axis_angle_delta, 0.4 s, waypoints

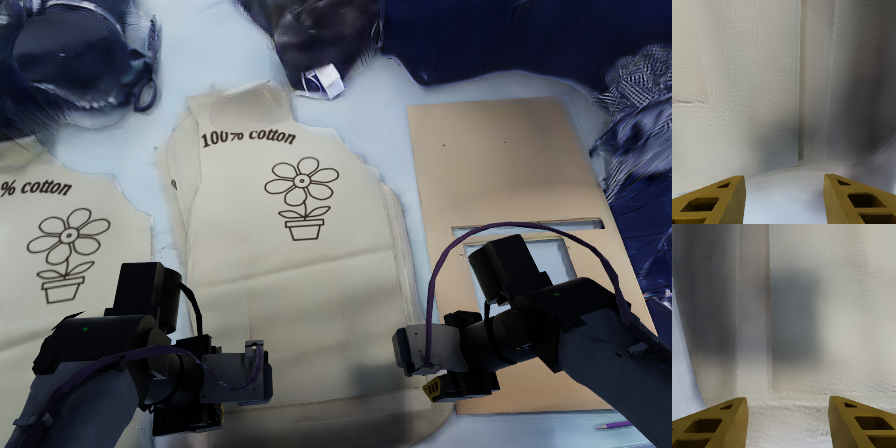R 236 -103 79, 2 54 -84, 100 -1 1, 37. L 238 176 89, 1 -23 -97, -100 1 -1, 36. Camera 108 37 702, 51 -7 -86, -13 -99 0

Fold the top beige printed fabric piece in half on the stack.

right position: -0.6 3.5 -5.1; rotation: -0.01 0.99 -0.14 1.2; gripper: 3.6
left position: -0.6 -1.3 -6.0; rotation: 0.18 0.95 -0.25 1.2; gripper: 3.6
